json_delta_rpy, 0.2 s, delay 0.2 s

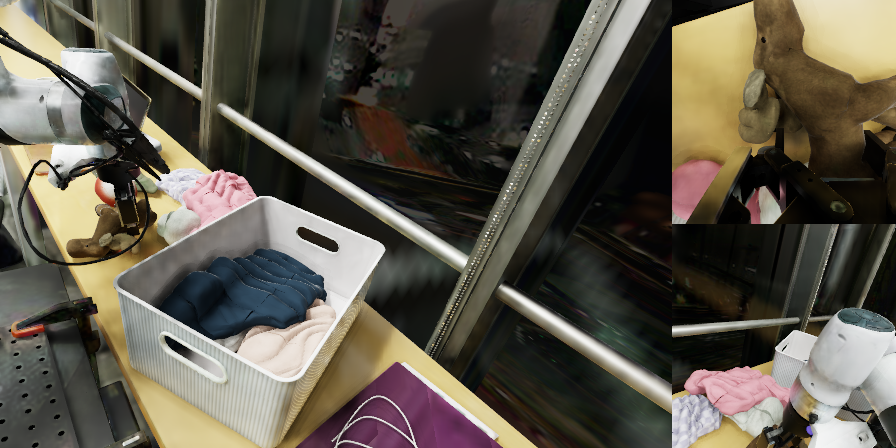R 467 363 48, 16 -1 -99, 16 99 1, 73. Camera 302 -410 540, 61 63 -48, 78 -59 22

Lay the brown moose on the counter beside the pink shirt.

{"arm": {"position": {"x": -3.4, "y": 0.2, "z": 6.5}, "rotation": {"roll": -0.6, "pitch": -4.0, "yaw": 0.0}, "grip": 0.81}}
